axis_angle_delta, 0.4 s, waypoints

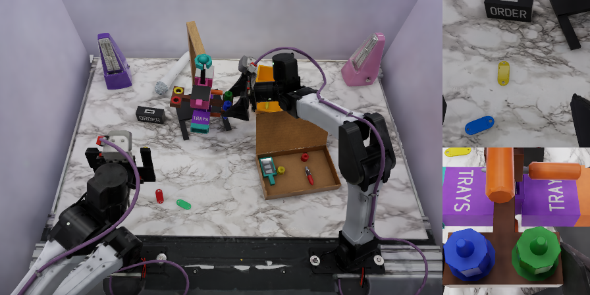R 421 32 171, 8 97 -22, 99 -9 -5, 70. L 204 277 236, 97 3 -25, 3 -100 -1, 83. Camera -175 60 936, 50 -1 -87, 0 -100 1

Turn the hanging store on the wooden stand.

right position: -0.1 0.2 0.0; rotation: 0.08 -0.28 0.96 0.6; gripper: 8.4
left position: 0.4 -2.5 -1.3; rotation: 0.19 0.19 -0.96 4.5; gripper: 6.2
